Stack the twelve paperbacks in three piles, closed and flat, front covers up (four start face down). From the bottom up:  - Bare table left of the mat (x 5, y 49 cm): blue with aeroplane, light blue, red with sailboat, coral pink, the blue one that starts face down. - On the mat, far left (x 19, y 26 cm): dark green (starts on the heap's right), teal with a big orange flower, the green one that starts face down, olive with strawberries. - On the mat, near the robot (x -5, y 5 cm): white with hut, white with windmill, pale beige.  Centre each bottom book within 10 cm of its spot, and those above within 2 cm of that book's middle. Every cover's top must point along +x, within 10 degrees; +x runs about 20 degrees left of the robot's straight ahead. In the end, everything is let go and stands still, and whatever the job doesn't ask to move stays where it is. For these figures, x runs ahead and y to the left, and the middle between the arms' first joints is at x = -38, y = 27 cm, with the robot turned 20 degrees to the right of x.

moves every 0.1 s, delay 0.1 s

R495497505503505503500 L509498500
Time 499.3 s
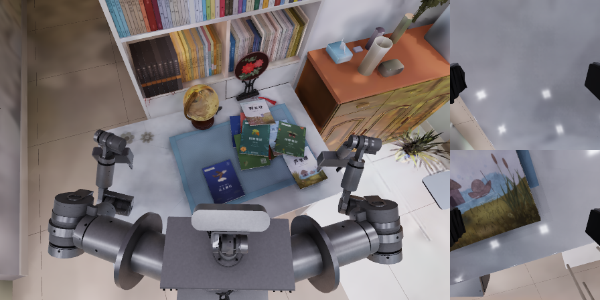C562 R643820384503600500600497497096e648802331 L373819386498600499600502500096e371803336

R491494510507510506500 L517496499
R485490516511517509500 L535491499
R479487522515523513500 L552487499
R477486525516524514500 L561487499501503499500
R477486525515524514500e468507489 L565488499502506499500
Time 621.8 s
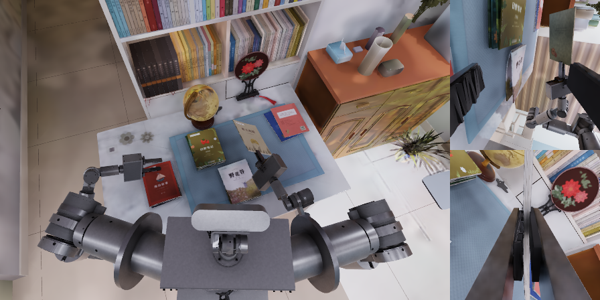C562 R542790386467524591536414535005e613809262 L427802383591529528525405519067e347808287

R477516446506492472496
R479516446506492473496
R481516445506492475496
R483523452502494483496
R484530460498497490496e506484473
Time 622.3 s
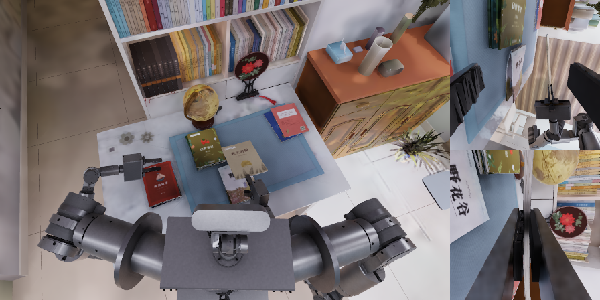C562 R532798361467530590494405529005e608798235 L427802383591529528525405519067e347808287

R489531468496499495496e507490482
R494528475496499499496
R499523486
R502517494
R502510498497500498514
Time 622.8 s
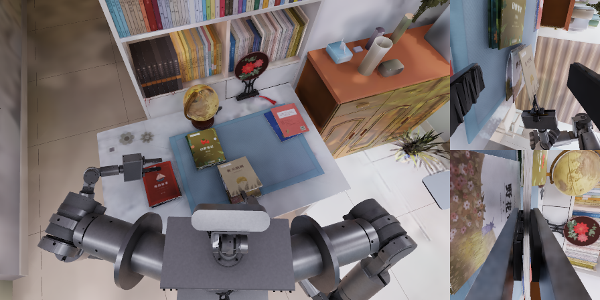C562 R529812350468535588489406534005e610793227 L427802383591529528525405519067e347808287

R500505499495500497513
R499504500495500498516e498507510
R500508499494500498513e499509511
R500509500494500498516
R500510501494500498513
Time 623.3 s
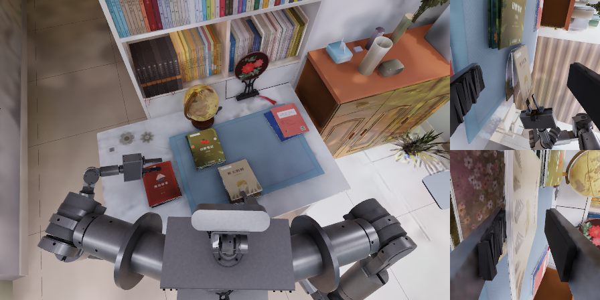C562 R529817349470548582485412545041e608796231 L427802383591529528525405519067e347808287

R499509502494500498516
R499509503494500498514
R498506504494500498516e493509516
R498503505494500497513e492510519
R499498501498499498509
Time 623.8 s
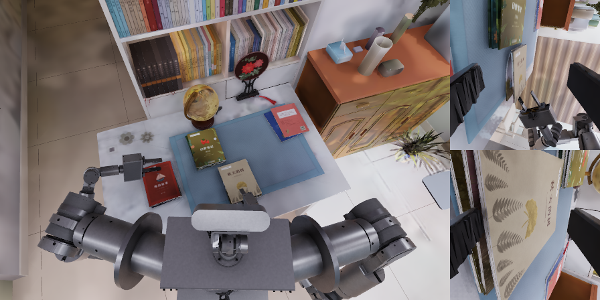C562 R529821351472558576481419555072e606797235 L427802383591529528525405519067e347808287

R501496495500500500506
R504496490500500500510
R504494488500500500509e510501496
R504487488503500501510e514501496
R504480489506500502508
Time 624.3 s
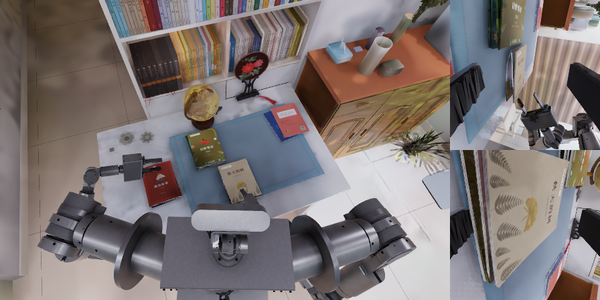C562 R531817346472556578482417553090e608797234 L427802383591529528525405519067e347808287

R504481488507500503506
R503480489509499504500
R502490494505499502500
R501500498e505502502
Re502503504
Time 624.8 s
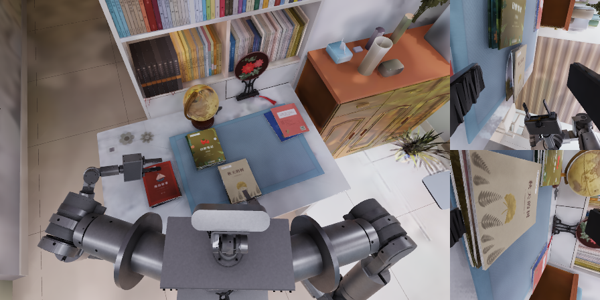C562 R532809342469547583485412544095e614796229 L427802383591529528525405519067e347808287

Re503504505
Re503504505
Re503504505
R499499510499503504500
R498498520497505509500
R504494536494510518500
R512491549491516526500
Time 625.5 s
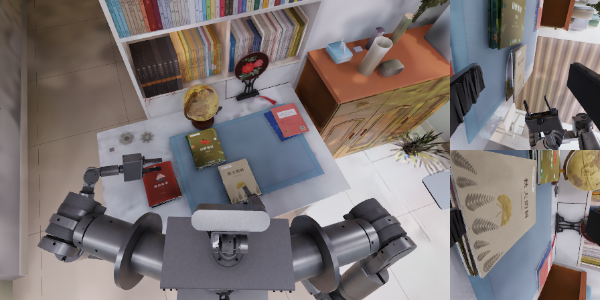C562 R532808351469546583504413550095e609797233 L427802383591529528525405519067e347808287

R517490555490518531500
R519490558489519533500
R520490558488519533500
R520489559489518533500e481515548
R523489558489518533500e485515551
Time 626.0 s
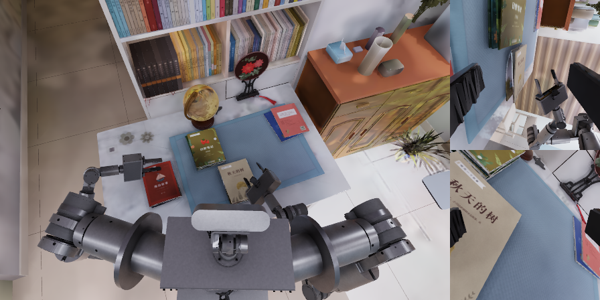C562 R543804382470545584569450552095e595800249 L427802383591529528525405519067e347808287

R525488557489518533500
R529491552489518533500
R533493549489518533500e495508544
R542500543490516530500e513514542
R550504539492514527500
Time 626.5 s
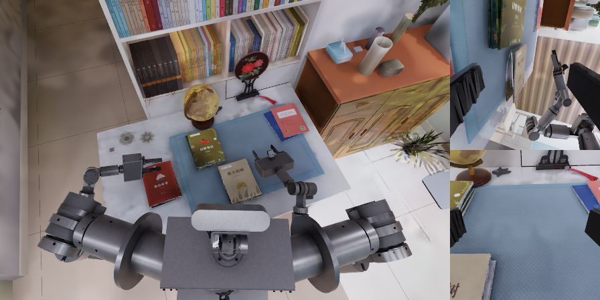C562 R564801411470543585595519524095e591805275 L427802383591529528525405519067e347808287

R552508536492514527500
R552509535492515528500e517508529
R552509535492514528500e518507532
R552509535492513527500
R550509536491513528500
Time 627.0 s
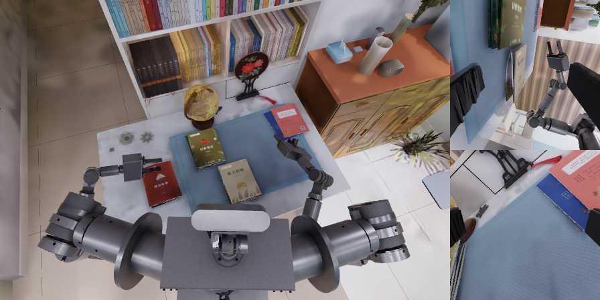C562 R592806430470540587572569493095e597808293 L427802383591529528525405519067e347808287

R549508537491513528500
R550508537492513528500
R549508537492513528500
R546507535492512526500
R543505533493511524500
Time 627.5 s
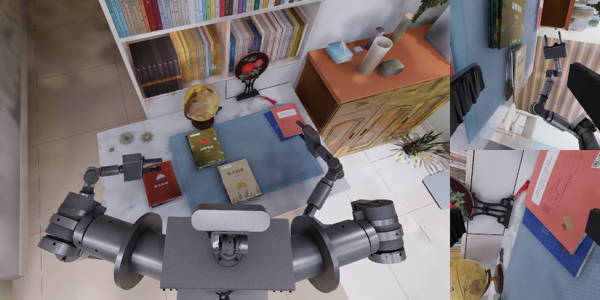C562 R618812449470538588523592468095e601805313 L427802383591529528525405519067e347808287

R529504523495507517500
R517501514498504510500
R509500506499502505500
R502500501
hold
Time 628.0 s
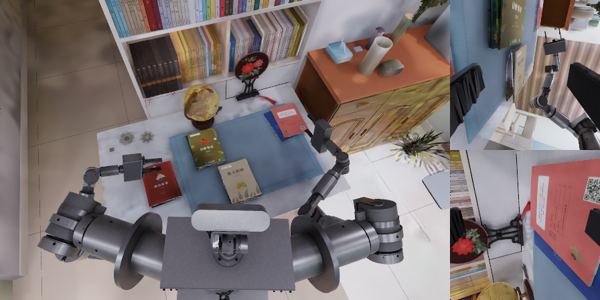C562 R624812454469536588508593464095e604803323 L427802383591529528525405519067e347808287

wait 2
R504505500
R509511500
R516522501
R522530501500501500500
R518524500
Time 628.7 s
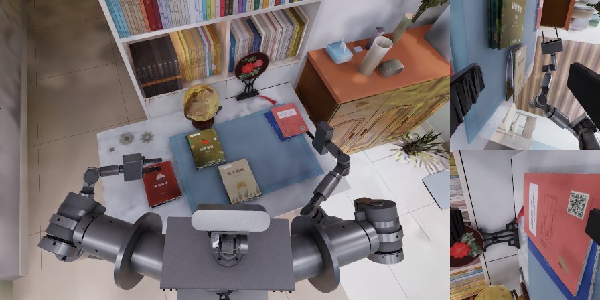C562 R632822455470536588507593465095e608804322 L427802383591529528525405519067e347808287

R511515500
R506507500
R502502499
hold
hold
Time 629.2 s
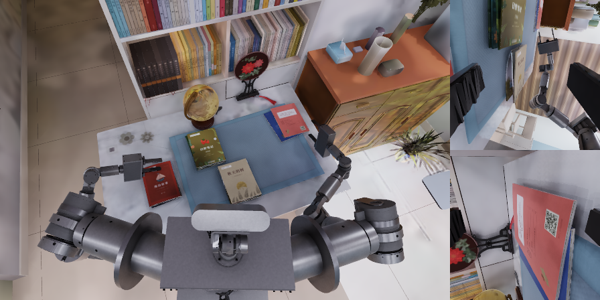C562 R634825454470536588507593464095e610805322 L427802383591529528525405519067e347808287

hold
R499505504
R497509508
R497506509
R497503508
R498501508
R498500508
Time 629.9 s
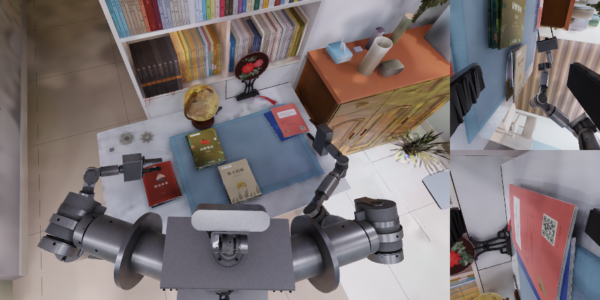C562 R633828459470536588507593464095e611804325 L427802383591529528525405519067e347808287

R497500509
R496500510
R498498504500500499484
R500498499500500499484
R500496499500500500479
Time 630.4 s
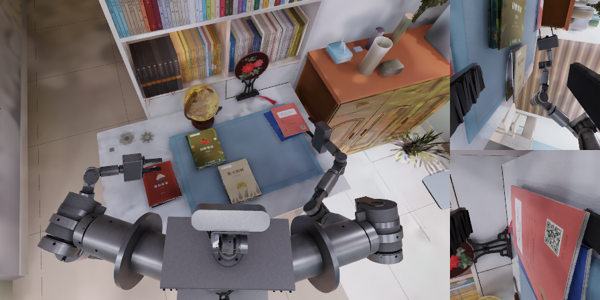C562 R632827462471536588508593464075e610803327 L427802383591529528525405519067e347808287

R500493499500500501483
R500491499500500500479
R500490500500500500482
R499490501500500500478
R499490502500500500482
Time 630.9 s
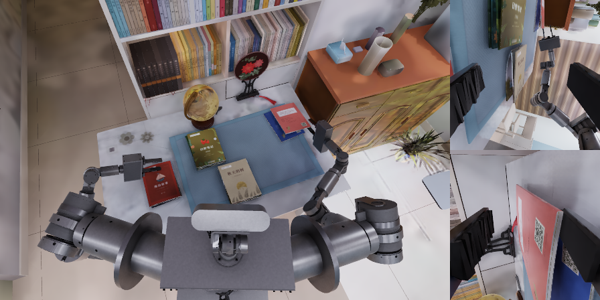C562 R631823461470537588508593464036e610803328 L427802383591529528525405519067e347808287

R499490502500500500478
R499490503500500500482
R498492503500500501478
R499493503500501500482
R499495502
